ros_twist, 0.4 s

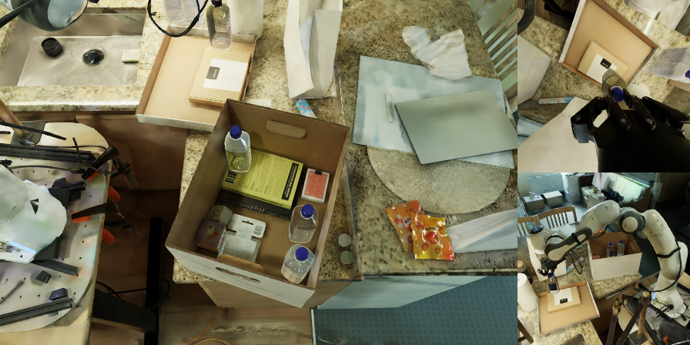R 443 570 294, 2 2 -100, -31 95 1, 30. Camera 499 -314 976, 3 45 -89, 100 -7 1

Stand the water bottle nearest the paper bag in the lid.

twist: {linear: {x: -0.002, y: 0.006, z: -0.143}, angular: {x: 0.01, y: -0.01, z: 0.00}}
gripper: {position: 0.000}
